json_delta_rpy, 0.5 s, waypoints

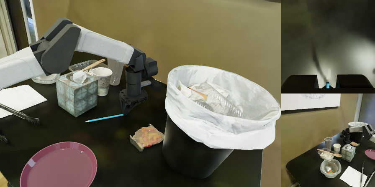R 495 -141 16, 14 -6 -99, -37 -93 0, 5. Camera 55 -490 474, 71 46 -53, 62 -77 15

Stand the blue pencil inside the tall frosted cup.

{"arm": {"position": {"x": 38.4, "y": 27.7, "z": 119.5}, "rotation": {"roll": -8.5, "pitch": -12.4, "yaw": 9.2}, "grip": 0.00}}
